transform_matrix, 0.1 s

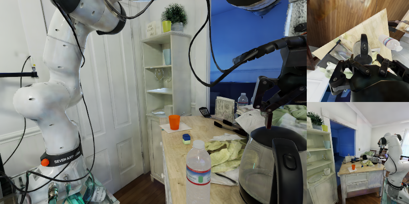R 622 249 262, -4 21 -98, -96 -28 -2, 87. Camera 615 -129 385, -69 70 -21, 72 69 -5
matrix: 0.279 -0.959 -0.043 0.622 -0.936 -0.282 0.211 0.249 -0.215 -0.018 -0.976 0.262; gripper: 0.087

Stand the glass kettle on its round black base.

matrix: 0.264 -0.962 -0.066 0.616 -0.938 -0.272 0.215 0.247 -0.225 0.005 -0.974 0.266
